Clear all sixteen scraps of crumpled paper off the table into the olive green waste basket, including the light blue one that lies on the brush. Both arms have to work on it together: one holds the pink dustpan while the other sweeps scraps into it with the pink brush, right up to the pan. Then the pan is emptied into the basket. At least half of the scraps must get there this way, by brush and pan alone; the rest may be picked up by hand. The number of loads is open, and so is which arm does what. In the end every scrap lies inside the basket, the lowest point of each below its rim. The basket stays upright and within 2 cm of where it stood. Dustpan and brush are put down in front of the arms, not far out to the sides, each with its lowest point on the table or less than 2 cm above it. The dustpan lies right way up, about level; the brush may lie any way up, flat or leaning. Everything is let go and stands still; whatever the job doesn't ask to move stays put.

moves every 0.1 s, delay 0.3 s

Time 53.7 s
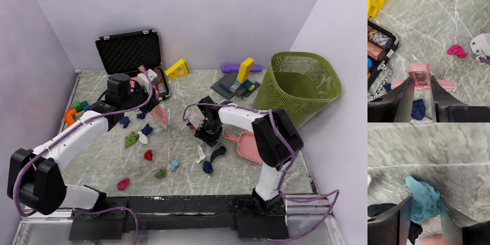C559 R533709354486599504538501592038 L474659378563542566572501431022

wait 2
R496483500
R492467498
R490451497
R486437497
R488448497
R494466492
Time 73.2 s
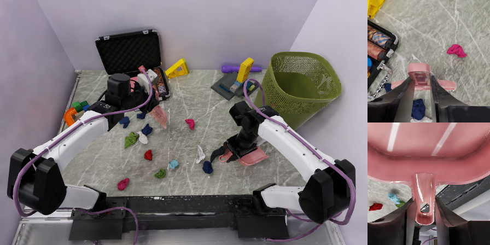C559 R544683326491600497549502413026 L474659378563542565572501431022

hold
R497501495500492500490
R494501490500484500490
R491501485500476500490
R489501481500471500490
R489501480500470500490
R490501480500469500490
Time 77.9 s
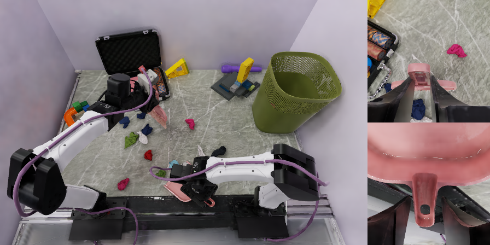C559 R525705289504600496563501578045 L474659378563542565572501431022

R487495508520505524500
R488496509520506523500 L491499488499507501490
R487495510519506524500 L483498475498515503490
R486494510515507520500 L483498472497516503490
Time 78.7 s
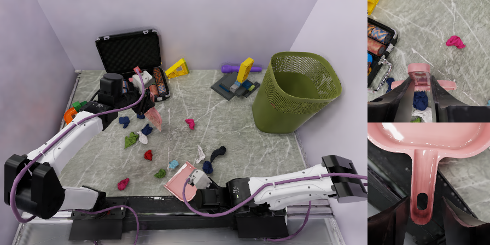C559 R527704288468592524559500581045 L469659375566545560567501426022

R486490510514508522500 L486495454497526503490
R488491509513507520500 L488494458497524502490
R489490508513507521500 L486492454498525502490
R488488509513507521500 L488493452498525502490
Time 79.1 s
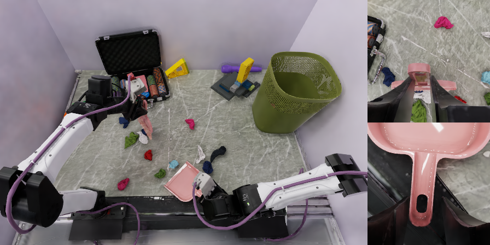C559 R526704288455583534559498581045 L464660365573550547553501415022

R489488508513507521500 L489494452497524501490
R490489509509507517500 L495495461497518499490
R490488509508508516500 L497495464496516498490
R490488508506508515500 L498495468496515498490
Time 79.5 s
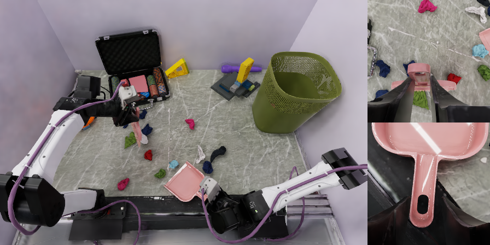C559 R526705288444571543558497581045 L458658356577554532536503407022

R491489506506506514500 L497493471496513498490
R493491506506506513500 L498493474496512497490
R493491507505506512500 L500497476495510496490
R494492506505505511500 L500498479494509496490
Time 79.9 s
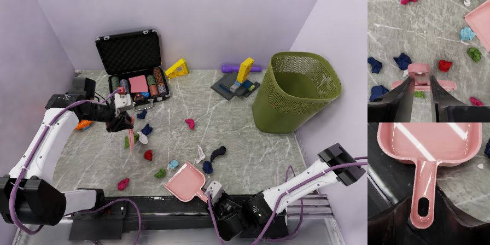C559 R525704289438562548560497580045 L455658348579558522524505403022

R494492506504505510500 L501497481494508496490
R494492505504504510500 L501495482494507495490
R495492504504504509500 L501495482494507495490
R495492504503504508500 L502495485494505495490
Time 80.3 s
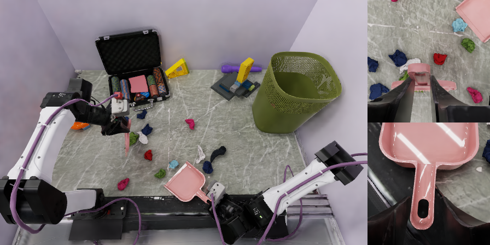C559 R525703289434556551560498580045 L453658344579560516516506401022

R495492504502505507500 L505495488494504494490
R496493505502505506500 L506495490494503494490
R496493505502505506500 L506495492495502494490
R496494503501503505500 L506495493495501494490
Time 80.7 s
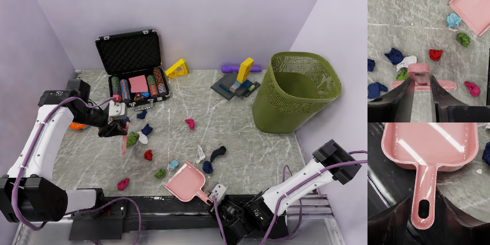C559 R524703289432552552560498580045 L452658341578561512511506401022

R497495502500502504500 L506495493494501494490
R498497500 L506495494495501494490
L504496495496501495490
L503497497498500497490
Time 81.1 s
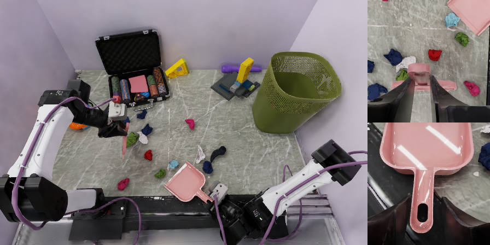C559 R524702290432548556563499578045 L452658341579560511510505401022

L501498498
hold
hold
hold
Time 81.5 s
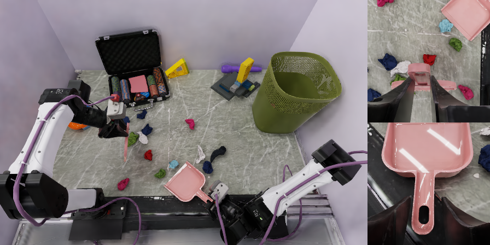C559 R523701290432547556564501577045 L454657339582557508509501400022

hold
R500501500500499499460 L502502499500501501490
R500501500500500499460 L504504498500502501490
R500501500500500499466 L505506497500503501490
R501501500500500499474 L506508496500503501490
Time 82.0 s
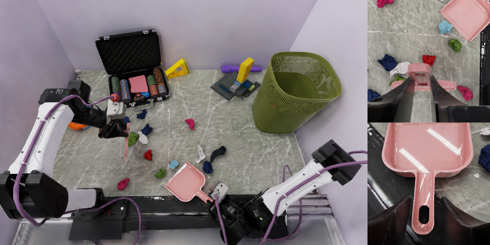C559 R523701290432547556564501577039 L454657339582556508509500400022

R501501500500500499474 L507510495500504501490
R500501500500500499474 L507512494500504502490
R500496500 L506512495500503502490
R500492500 L505511495500503502490
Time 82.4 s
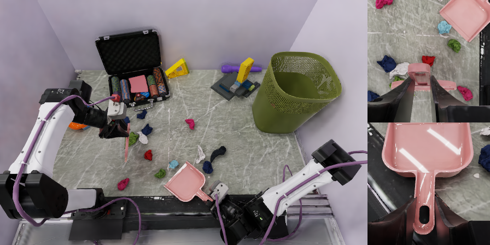C559 R523701290432547556564501577026 L455657339582556506507501400022

R500490500499500498490 L503510496
R499488500498500497490 L503510496
R496488501498500496490 L502510496
R493488502498499497490 L502510496500501502490
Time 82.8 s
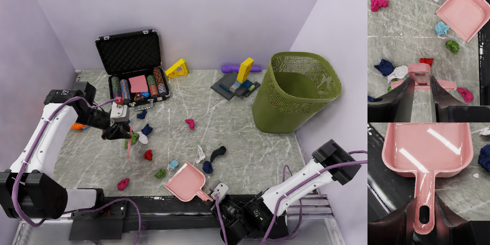C559 R524701291432547556564500577026 L457658338582556504504501400022

R494492501499499497490 L504513495500502502490
R495494498498498497490 L506517494500504502490
R494495495498498498490 L509526493500505501490
R494496494497498499490 L510533493500506501490
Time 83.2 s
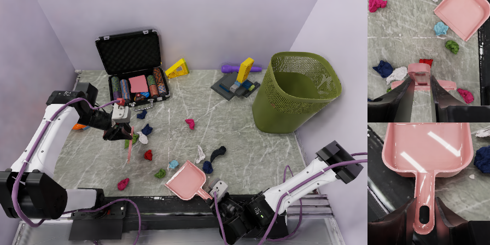C559 R524700292435550557565498576026 L457660338583556503503501400022

R495497495497499499490 L511539495501506500490
R496498495497499499490 L512539497502507499490
R496498495497499499490 L523530495502511497490
R496499495497499499490 L535522493502515494490
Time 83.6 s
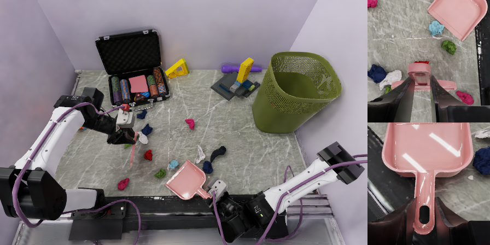C559 R523699292435551556564498577026 L460667335582556497498498400022

R496498495497499499490 L531513494502513495490
R496498495497499499490 L533508490501514493490
R496498495497499499490 L534505487499515493490
R496497495497499499490 L532505487498515493490
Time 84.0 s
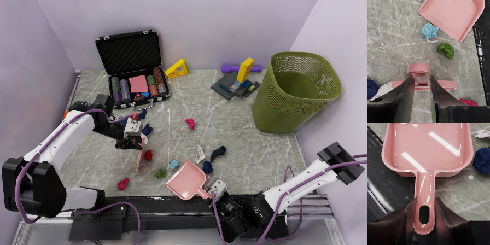C559 R523700292435551556564497577026 L468674333583554487485499401022

R496498496497499500490 L537503482498518493490
R498498497 L538499483499518492490
L533497486501516493490
L533498483500517494490
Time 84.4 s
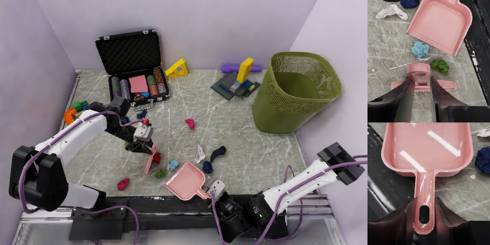C559 R523700291435553555564498577026 L476675329583550475473498404022

L531499482500516495490
L531499480500516496490
L530499476500516497490
L529498476500514498490
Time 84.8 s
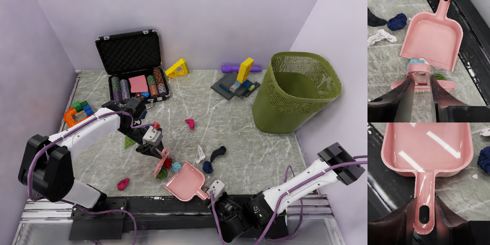C559 R522699291435553554563499577026 L486675324580545461457499410022

L529498475500512498490
L532497472500510499490
L535497470499508499490
L530497477499505500490
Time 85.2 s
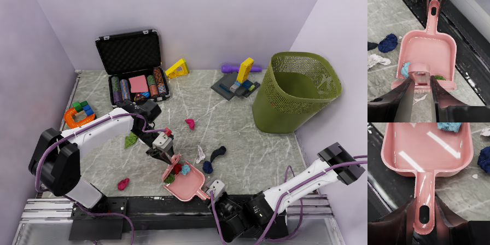C559 R523699291435554554563499577026 L496674317574544448442500418022

L513486494500501500490
L496475511500497500490
L487471518500496500490
L475474520500493501490
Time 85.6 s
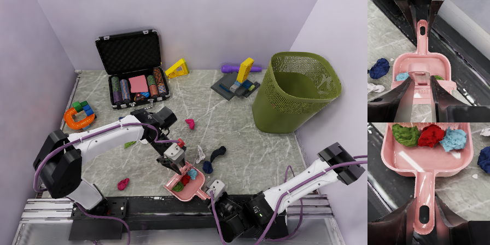C559 R523699291435554554563499577026 L505673307567543440433500426022

L468481517499492502490
L471488509498493503490
L469488512500490502490
L467489515502487501490
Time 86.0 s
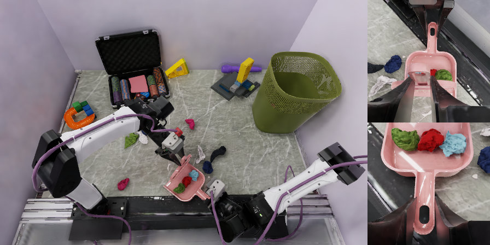C559 R523699291435554554563499577026 L502665314572543445438502421022

L472492512503489501490
L469496514503487502490
L471501511501488504490
L472505511500488505490
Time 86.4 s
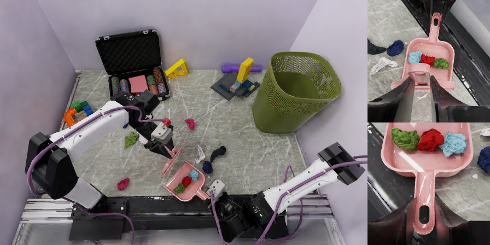C559 R523699291435554554563499577026 L492661322579543456451501413022

L475500510500490505490
L480497505500493505490
L484496501500495505490
L486493502502496505490
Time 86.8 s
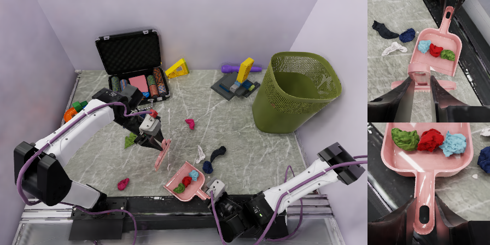C559 R523699291435554554563499577026 L486659327583543466461502408022

L488492502503496505490
L488493502503496505490
L488495502503497505490
L488496502502496505490
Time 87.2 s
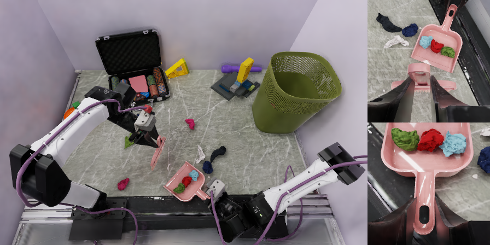C559 R523699291435554554563499577026 L482657328585544470467500406022

L489496502502497505490
L491499501502498505490
L492500499502498505490
L493502499502499505490
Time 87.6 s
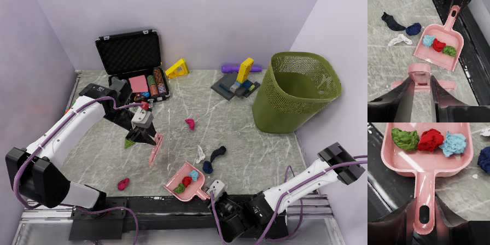C559 R523699291435554554563499577026 L480654329585544472469500405022

L494503499502499505490
L494503499502499504490
L494503500502499504490
L495502500502499504490
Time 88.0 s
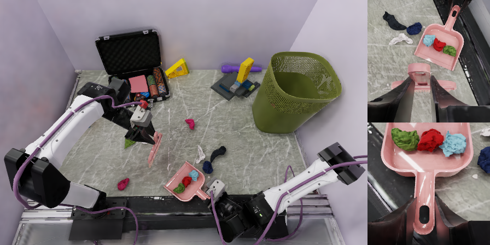C559 R523699291435554554563499577026 L480653330585544473470500405022

L496502499501499503490
L498502499
hold
hold
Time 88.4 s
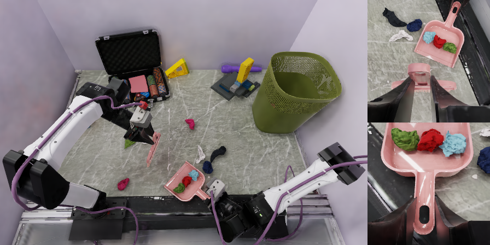C559 R523699291435553554563499577026 L479654330584547474470501405022

hold
hold
hold
R499487501501500501490 L493502504500496500490
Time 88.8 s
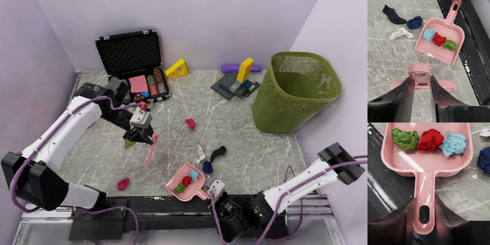C559 R523699291435553554563499577026 L478654329584548475471501404022

R499474501502500502490 L486503508500491500490
R494466512504500503490 L480504510500488500490
R492465524506500504490 L479503511500487500490
R494476529507499501490 L484503510501490500490
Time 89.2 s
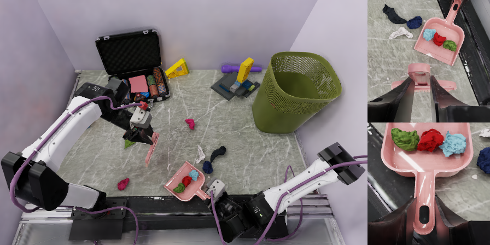C559 R522698291435553554564499577026 L477654330584548476472500404022

R492490530506497498490 L484504511501489500490
R487501525504492496490 L481506512500488500490
R484509527502489496490 L477506514500486501490
R483513528501486497490 L476504515501485501490
